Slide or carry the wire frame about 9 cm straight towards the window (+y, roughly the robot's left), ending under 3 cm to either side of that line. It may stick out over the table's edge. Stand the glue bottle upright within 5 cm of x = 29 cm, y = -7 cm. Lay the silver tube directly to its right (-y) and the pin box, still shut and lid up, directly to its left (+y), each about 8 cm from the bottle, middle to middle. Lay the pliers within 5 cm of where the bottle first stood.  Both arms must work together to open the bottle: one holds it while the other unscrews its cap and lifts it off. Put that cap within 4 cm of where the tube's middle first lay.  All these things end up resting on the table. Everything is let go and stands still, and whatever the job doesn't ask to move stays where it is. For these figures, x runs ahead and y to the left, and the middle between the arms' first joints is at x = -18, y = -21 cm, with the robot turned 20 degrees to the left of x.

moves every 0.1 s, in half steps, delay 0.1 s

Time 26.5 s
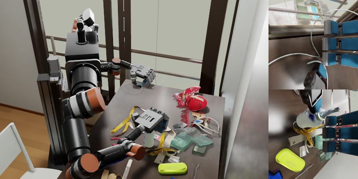C534 R527780576513598517406517472014e456743470 L519822741506598520600493504000e405791763

R529484605509490495500 L498500510500504500510
R511486611507490497500 L495494503500508500524
R497484615507492497500 L492488501500512500522
R491484616509492497500 L495472495494524501532
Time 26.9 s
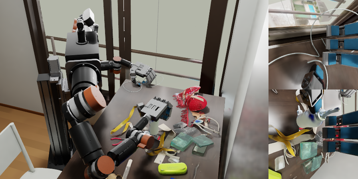C534 R533778600515596522408522466014e470759484 L518821744507598519600493498018e407791769

R489486616510490500500 L496456489488536502524
R491484616510490500500 L507450469479530507522
R491484616509490497500 L515450442470522514516
R488484607509490497500 L517460416471510518516
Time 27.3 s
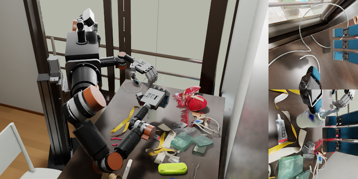C534 R531775625514595529411525462014e478772504 L517812737505600502597496476056e417790777

R489488597508490499500 L518472397472500524511
R493490576506492499500 L519472390470496524514
R494492554 L519470388472496524510e533500426
R496496526 L519470388472496526518e534496422
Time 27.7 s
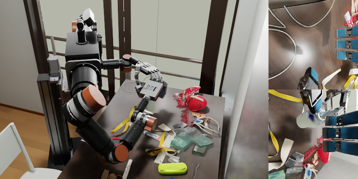C534 R529773644514593534414528458014e483776519 L521805714486597479597509476075e427789768

R499498506e510494500 L523466390470496526516
Re511492494 L523464390470496524507
L525462390472496526500
L526462395472496526500
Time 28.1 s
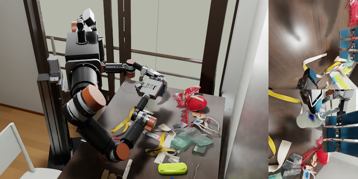C534 R529772646513593535414528457014e484776522 L526798690468584457594524476091e434787752

L528460397472496524500
L520468420477498519500
L515476444484498514500
L508488471493498507500e510494500
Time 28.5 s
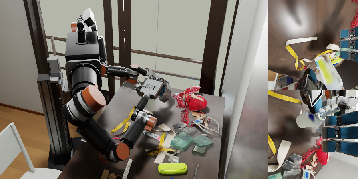C534 R529772646513593535414528457014e484776522 L531791670456568441590534472091e440782740

L501496494e504502517
hold
hold
hold
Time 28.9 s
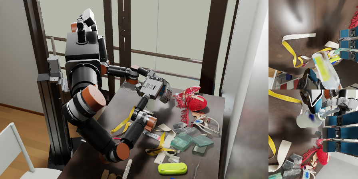C534 R529772646513593535414528457014e485776522 L532790668455566440589535472091e441782740

L496504485
L491508468
L483510453
L478512444e489498490
L481510451498502502493e496500499
